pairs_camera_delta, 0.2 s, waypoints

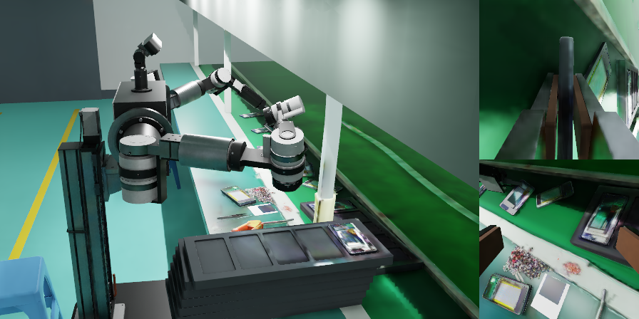R 200 -39 1846, 37 32 87, 65 58 -49, 74. L 310 23 2441, 54 71 -44, 10 -58 -81, 8. Camera 878, 0 -94 -34

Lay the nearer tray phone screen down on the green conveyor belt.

R: position x=+0 y=+0 z=+0 | L: position x=+0 y=+1 z=+0 rotation rx=+0.0 ry=+0.0 rz=+0.1 grip=+13
